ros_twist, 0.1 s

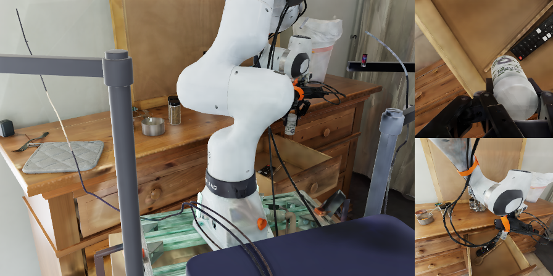R 503 -441 -8, 13 -3 -99, 15 99 -1, 40. Camera -741 288 506, 88 -27 -38, -29 -96 0

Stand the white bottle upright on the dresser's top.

twist: {linear: {x: 0.229, y: 0.078, z: 0.126}, angular: {x: -0.02, y: 0.01, z: -0.05}}
gripper: {position: 0.000}
